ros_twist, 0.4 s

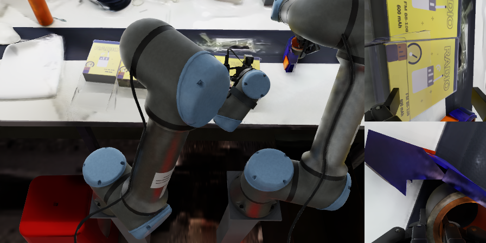R 610 -484 37, 0 1 -100, 93 36 0, 17. L 417 -209 115, 70 -6 -71, 71 -7 71, 87. Camera -330 9 997, 53 0 -85, 1 -100 0

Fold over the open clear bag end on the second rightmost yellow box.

right_twist: {linear: {x: 0.000, y: 0.000, z: 0.000}, angular: {x: 0.00, y: 0.00, z: 0.00}}
right_gripper: {position: 0.000}
left_twist: {linear: {x: -0.198, y: 0.233, z: -0.091}, angular: {x: 0.01, y: 0.01, z: 0.01}}
left_gripper: {position: 0.087}
